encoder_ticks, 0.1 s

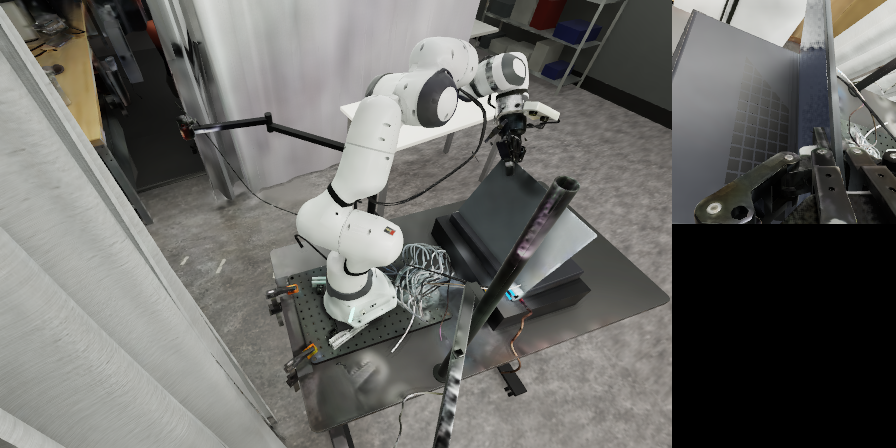R joints -132 36 -29 -79 -22 76 -87, -555 -108 325, 27 73 -63, 88 7 46, 7. Camera 184 469 957, -21 -64 -74, -95 31 0
542,2459,1723,1154,1799,2910,1060,7

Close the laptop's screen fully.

536,2467,1724,1151,1806,2919,1065,46
